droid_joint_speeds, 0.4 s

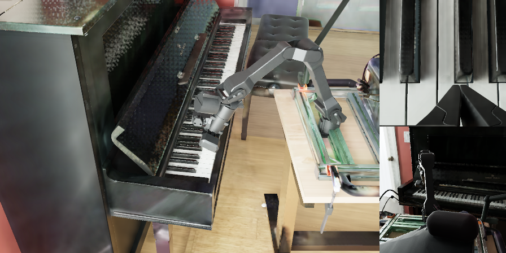R joints 19 118 83 -35 12 27, 446 117 34, 39 -8 -92, -17 -99 2, 0. Camera 462 1209 918, 3 -80 -60, -100 -3 0

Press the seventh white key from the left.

[-0.06, -0.10, -0.29, 0.20, -0.02, -0.06, 1.00]
